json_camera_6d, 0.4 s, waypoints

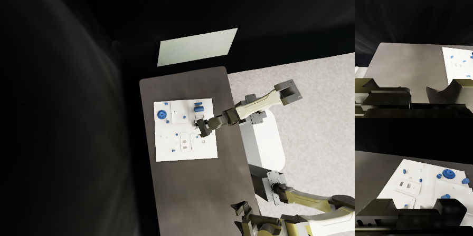R 123 81 983, -73 40 56, -37 -91 17, 34. L 270 450 769, -72 23 65, -19 -97 14, 73. Camera 1058, -1 -16 -99
{"right": {"position": [0.123, 0.081, 0.983], "rotation": [-0.578, 0.088, -0.812, -0.372, -0.914, 0.166], "gripper": 0.034}, "left": {"position": [0.270, 0.450, 0.769], "rotation": [-0.666, 0.026, -0.745, -0.192, -0.972, 0.137], "gripper": 0.073}}

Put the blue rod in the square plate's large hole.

{"right": {"position": [0.049, -0.010, 0.989], "rotation": [-0.889, 0.046, -0.456, -0.136, -0.977, 0.166], "gripper": 0.034}, "left": {"position": [0.270, 0.450, 0.770], "rotation": [-0.668, 0.027, -0.744, -0.192, -0.972, 0.137], "gripper": 0.073}}
